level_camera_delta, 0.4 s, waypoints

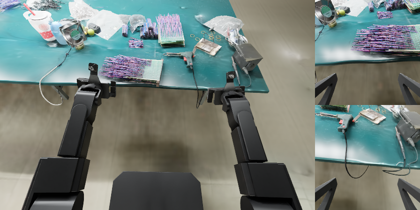R 307 519 383, 10 55 83, 99 -16 -2, 99. L -238 499 399, -6 51 86, 99 13 -1, 99. Base. Camera 651, 2 87 50, 100 -3 0

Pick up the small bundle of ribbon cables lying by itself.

R500501500500499500500 L501501500500500500500 B519505500
